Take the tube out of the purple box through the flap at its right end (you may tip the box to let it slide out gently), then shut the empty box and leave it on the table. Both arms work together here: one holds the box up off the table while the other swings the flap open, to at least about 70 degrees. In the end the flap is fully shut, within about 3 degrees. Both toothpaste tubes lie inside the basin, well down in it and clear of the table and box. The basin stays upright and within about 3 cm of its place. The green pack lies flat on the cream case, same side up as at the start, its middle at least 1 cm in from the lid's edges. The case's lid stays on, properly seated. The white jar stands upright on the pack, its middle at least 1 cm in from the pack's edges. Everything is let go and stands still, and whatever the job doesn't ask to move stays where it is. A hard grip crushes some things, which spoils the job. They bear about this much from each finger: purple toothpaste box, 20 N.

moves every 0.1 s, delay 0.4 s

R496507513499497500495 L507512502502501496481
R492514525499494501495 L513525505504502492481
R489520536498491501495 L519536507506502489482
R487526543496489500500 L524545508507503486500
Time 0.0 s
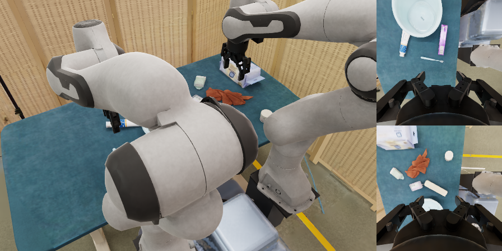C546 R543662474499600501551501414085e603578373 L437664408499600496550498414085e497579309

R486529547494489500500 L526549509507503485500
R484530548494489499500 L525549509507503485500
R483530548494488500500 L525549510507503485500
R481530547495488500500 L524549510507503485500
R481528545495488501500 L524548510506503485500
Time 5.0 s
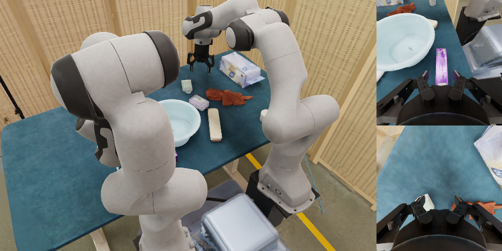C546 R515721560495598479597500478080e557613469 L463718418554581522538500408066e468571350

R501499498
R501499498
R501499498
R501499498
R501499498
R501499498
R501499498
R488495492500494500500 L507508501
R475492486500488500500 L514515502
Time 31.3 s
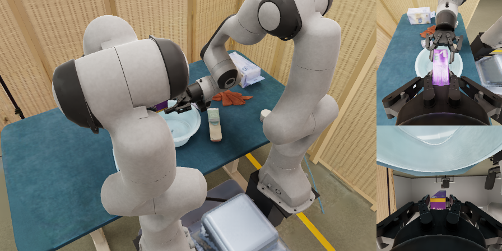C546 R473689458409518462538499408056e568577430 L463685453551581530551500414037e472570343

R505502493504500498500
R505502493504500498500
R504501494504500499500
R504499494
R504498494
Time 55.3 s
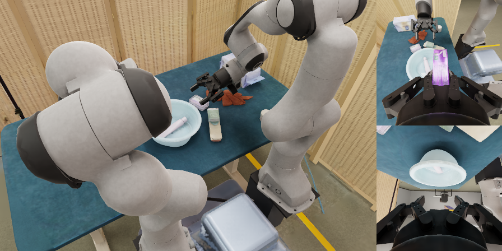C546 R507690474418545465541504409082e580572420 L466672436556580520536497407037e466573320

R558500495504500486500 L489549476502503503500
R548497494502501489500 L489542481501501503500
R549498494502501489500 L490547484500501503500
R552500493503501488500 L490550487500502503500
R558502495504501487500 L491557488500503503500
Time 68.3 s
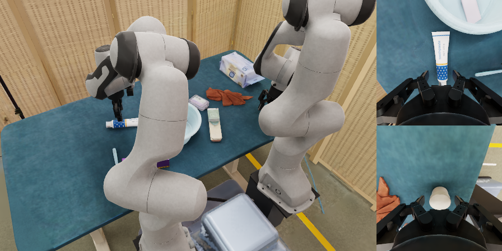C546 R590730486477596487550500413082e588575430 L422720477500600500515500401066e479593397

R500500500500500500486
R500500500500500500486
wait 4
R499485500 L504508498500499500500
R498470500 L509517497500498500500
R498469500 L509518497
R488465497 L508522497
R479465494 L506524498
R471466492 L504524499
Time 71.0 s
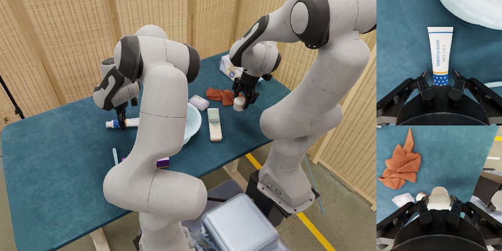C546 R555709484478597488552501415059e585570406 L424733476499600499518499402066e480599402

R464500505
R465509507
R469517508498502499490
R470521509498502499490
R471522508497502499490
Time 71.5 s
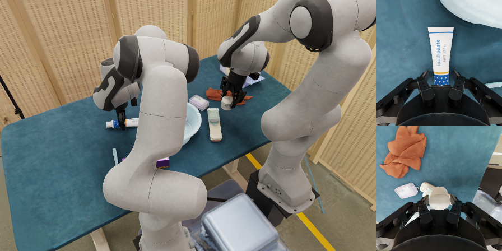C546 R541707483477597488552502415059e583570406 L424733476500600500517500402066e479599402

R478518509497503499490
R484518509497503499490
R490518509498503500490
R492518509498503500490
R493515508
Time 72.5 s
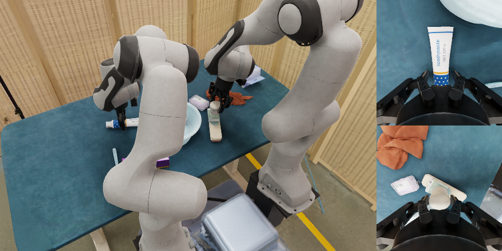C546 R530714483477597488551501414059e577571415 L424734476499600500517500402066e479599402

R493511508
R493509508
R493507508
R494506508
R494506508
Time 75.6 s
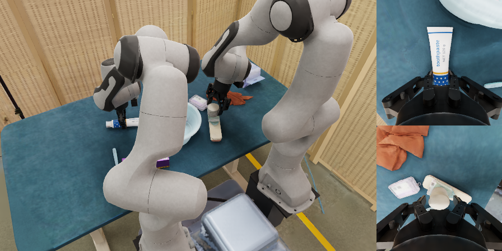C546 R528719485477597487550500413075e574573422 L424733476499600500517500401038e480599402

R505472503 L473467509
R506464504 L468461511
R506451504 L467457512
R506441503 L466456512
R505434503500501497500 L489451505498501498490
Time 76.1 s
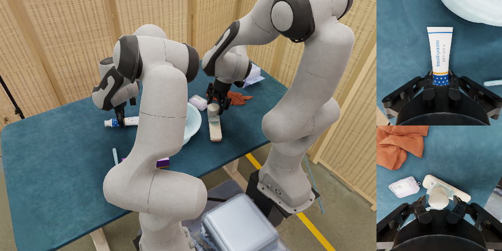C546 R528717485476596487550500413075e575573420 L422731477499600501518501402038e479598401

R504430503501501497500 L512447499498500497490
R504450504501502496500 L531453494498499497490
R505471505501502496500 L542459490498499498490
R505491505500502495500 L545467485497498499490
R506502506499502495500 L534479484497499499490
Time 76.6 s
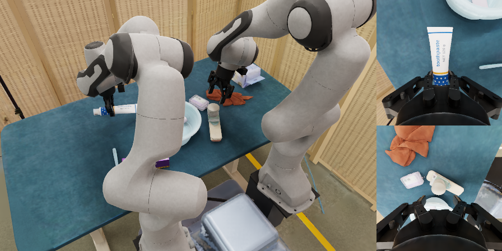C546 R529699484474596486552501414075e582570406 L413715480500600503518502402038e476594397

R506505506499502495500 L532483483497498499490
R506505506499502495500 L531484483497498500490
R504505506499501496500 L535482483497498500490
R501504505499501497500 L528484486
R499503505 L531484486499498500490
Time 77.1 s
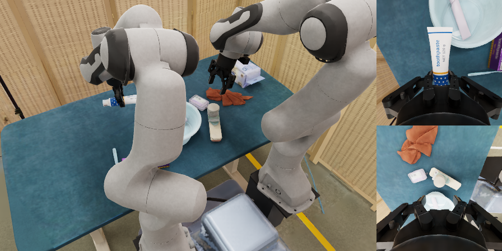C546 R529688484474596488551503414075e586570396 L428701479505600503519502402038e478584386

R497501504 L532486485
R497499503 L537486484499498500490
R498499502 L529488488
L530492489500498501490
L532496489
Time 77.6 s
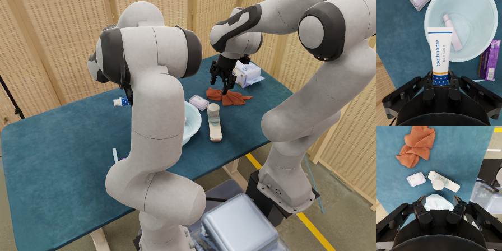C546 R530689485477597487550500413075e585570398 L441697475507600502521501402038e479579377

R500499498 L536499488500497501490
R500499498 L529499491
L529505492
L528510493501498502490
L531517492501498502490
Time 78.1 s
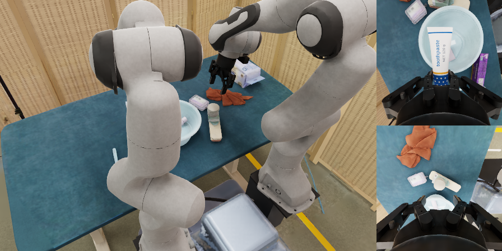C546 R530689486477597487550500413075e585570399 L455695470510600501522499402038e479576370

L524514495
L520521497501498501490
L516527499502497500490
L515536501502496499490
L510531503501497500490
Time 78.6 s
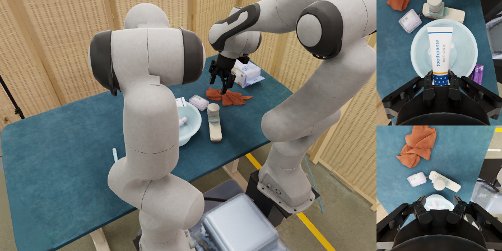C546 R530689486477597487550500413075e585570399 L469700466511599501523499403038e479575367

L504536505
L499536509500499501490
L497537511
L495533511
L494530511
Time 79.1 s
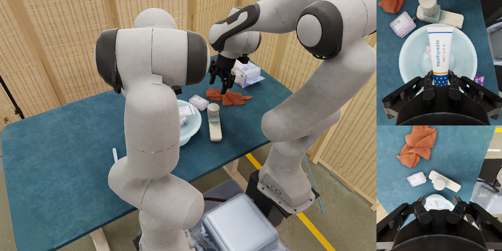C546 R529689486478597487550500414075e585570399 L477708462513599503526500403038e482575368

L494525511
L495522512
L495518513
L495517514
R501501499 L495517514
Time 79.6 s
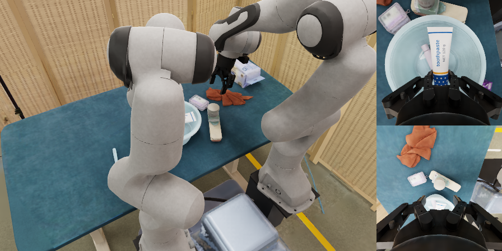C546 R529689486477597487550500414075e585570399 L478718461514599503527499404038e485578374

R501501499 L495518514
R501501499 L496519514
L496517514
L497515515
L497512515
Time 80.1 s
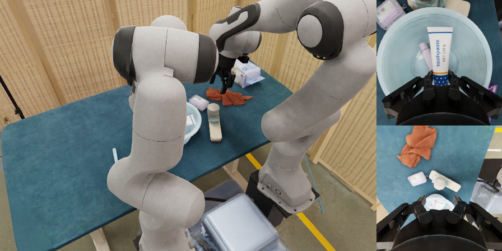C546 R529689486477597487550500414075e585570399 L478722461514599503527499404038e487580377

L497511515
L497510514
L497510514
L497510513
L497509510
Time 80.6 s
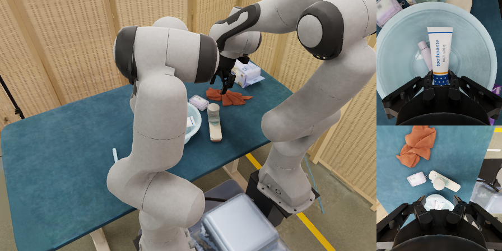C546 R530689485478597487550500414075e585570398 L477724460513599503527500404038e487581379

L499506506
L499502502
hold
L499498498
L499498498
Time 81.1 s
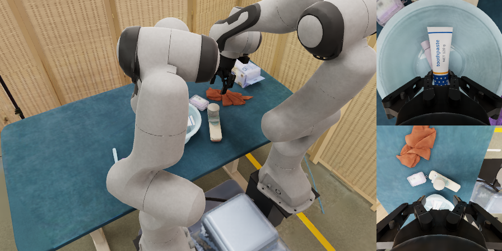C546 R530689486478597487550500413075e585570398 L477726464513599504527500404038e488583382

L499498498
L499498498
L499498498
L499498498
L499498498
L499498498
L499498498500500499518
L499498498500500499518
L500498498500500499518
L501498498500499499510
L504498498
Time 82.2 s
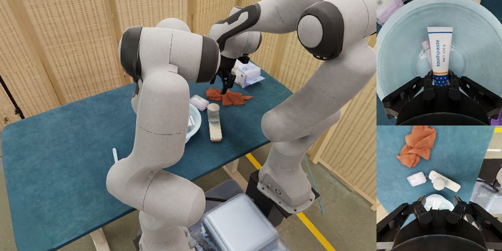C546 R530689486478597487550500413075e585570398 L477727465512599503526500404038e488584383

L505498498
L505498498
L504498498
L504498498
L504499498
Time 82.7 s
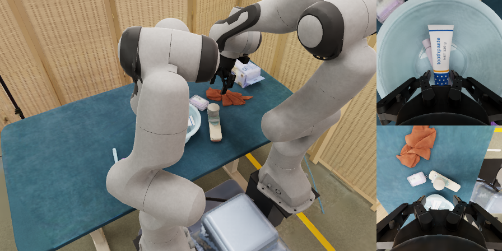C546 R530689485478597487550500413075e585570398 L476727465512599504527500404056e488584383

L503499498
L501492497
L499484498
L497473498
L494464498
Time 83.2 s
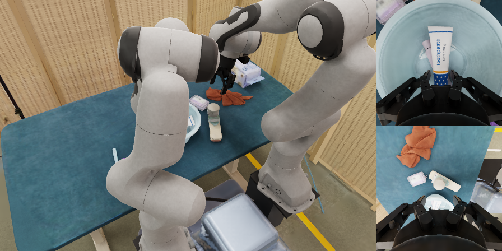C546 R530689486477597487550500413075e585570398 L476726465513599503527500404056e488583383

L493450497
L493441496
L494434495
L495432495
L494452495
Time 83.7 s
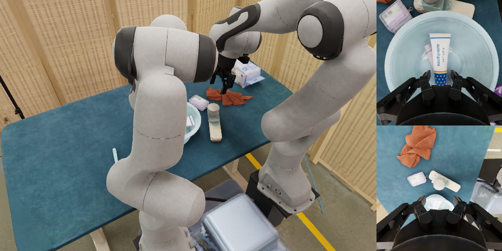C546 R530689486478597487550500413075e585570398 L477719465515599504527500404056e486580378

L493473496
L492492497499499504500
L491504498498499505500
L490507499498499506500
L491505501499500505500
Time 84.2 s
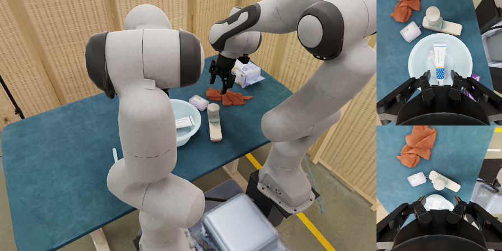C546 R530689486478597487550500413075e585570398 L478697464517598505526500404056e478573363

L493503503500500503500
L495502504
L497502505
L498502505
L499502505
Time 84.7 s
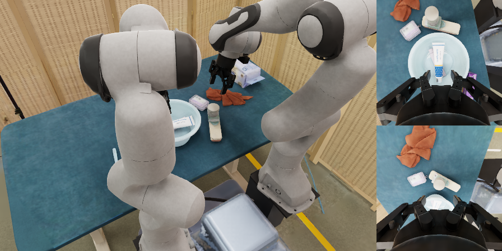C546 R530689486478597487550500413075e585570398 L477696463515599503527499404056e477573360

L499501504
L500500504
L500499503
L500498503
hold
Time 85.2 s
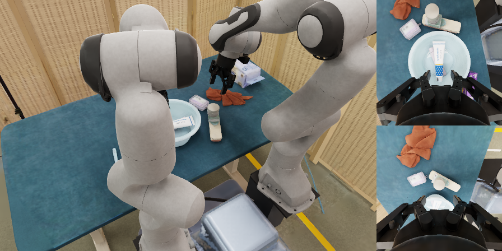C546 R530689486478597487550500413075e585570398 L476696463514599504527500404056e477573361

hold
hold
hold
hold
hold
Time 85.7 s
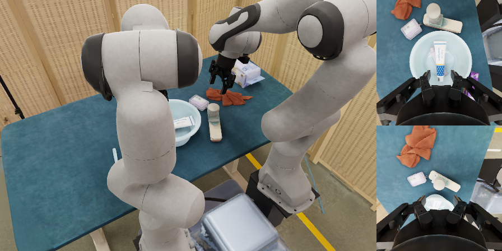C546 R530689486478597487550500413075e585570398 L476696464513599504527501404056e477573361

hold
hold
hold
hold
hold
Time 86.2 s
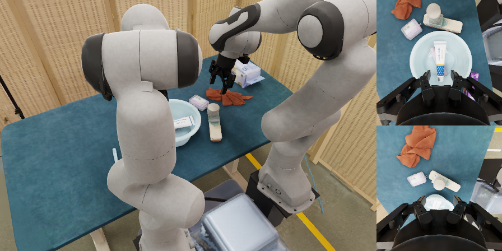C546 R530689486478597487550500413075e585570398 L475696464513599504527501404056e477573361

hold
hold
hold
hold
hold
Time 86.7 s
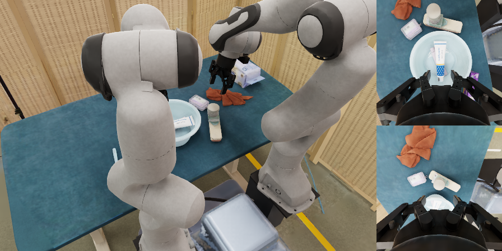C546 R530689486478597487550500413075e585570398 L476696464513599504527500404056e477573361

hold
hold
hold
hold
hold
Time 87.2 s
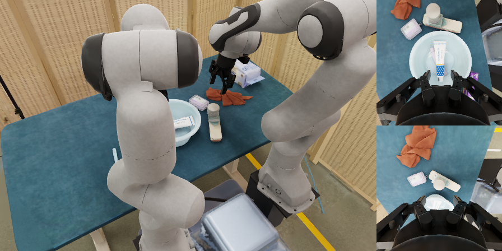C546 R530689486478597487550500413075e585570398 L476696464513599504527500404056e477573361

done
